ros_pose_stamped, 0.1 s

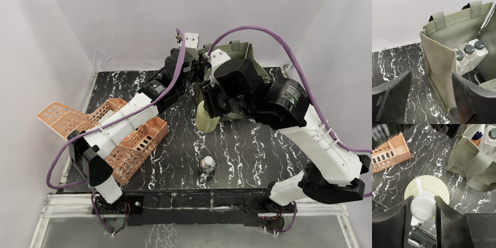R 227 -52 379, 70 41 -59, 52 -86 2, 29. L 420 -4 345, 94 -29 -20, -28 -96 4, 57. Camera -125 10 846, 51 2 -86, 0 -100 -2
right_pose: {position: {x: 0.2268, y: -0.0525, z: 0.3788}, orientation: {x: -0.858, y: -0.243, z: -0.439, w: 0.113}}
right_gripper: {position: 0.0292}
left_pose: {position: {x: 0.4200, y: -0.0045, z: 0.3445}, orientation: {x: 0.768, y: -0.100, z: 0.624, w: 0.105}}
left_gripper: {position: 0.0572}

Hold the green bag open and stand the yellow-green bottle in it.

right_pose: {position: {x: 0.2480, y: -0.1261, z: 0.4548}, orientation: {x: -0.836, y: -0.116, z: -0.529, w: 0.085}}
right_gripper: {position: 0.0000}
left_pose: {position: {x: 0.4520, y: -0.0540, z: 0.3374}, orientation: {x: 0.772, y: -0.096, z: 0.616, w: 0.123}}
left_gripper: {position: 0.0578}
